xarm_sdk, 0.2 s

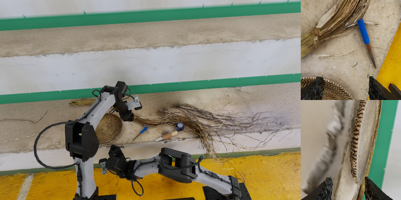R 269 245 26, 83 43 -35, 30 19 94, 39. L 402 136 148, 9 -28 -95, -94 -33 1, 51. Camera -112 31 846, 67 -3 -74, -7 -100 -3
right.set_servo_cartesian([269.1, 245.5, 26.0, 110.6, 1.8, 117.7])
right.set_gripper_position(351)
left.set_servo_cartesian([402.4, 135.6, 148.2, 179.5, -17.3, -70.7])
left.set_gripper_position(459)

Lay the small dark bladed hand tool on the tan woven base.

right.set_servo_cartesian([265.6, 233.8, 34.9, 110.4, 1.4, 115.5])
right.set_gripper_position(364)
left.set_servo_cartesian([403.1, 135.0, 148.7, 179.4, -17.5, -70.6])
left.set_gripper_position(448)
